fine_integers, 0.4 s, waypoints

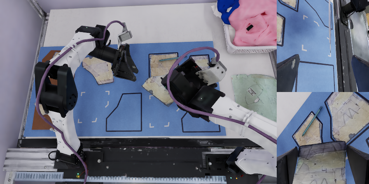R 313 -125 160, 81 -29 -50, -54 -71 -46, 82. L 329 76 145, -26 -93 -25, -68 0 73, 87. Camera 4 6 849, 33 7 -94, 3 -100 -7
31343,-12481,16041,-23640,11520,-15013,8174,32889,7641,14546,16133,-8652,3167,8739

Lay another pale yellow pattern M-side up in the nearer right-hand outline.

30036,-14463,14214,-25946,9220,-13019,7148,33936,14882,14024,17632,-8155,3911,8856
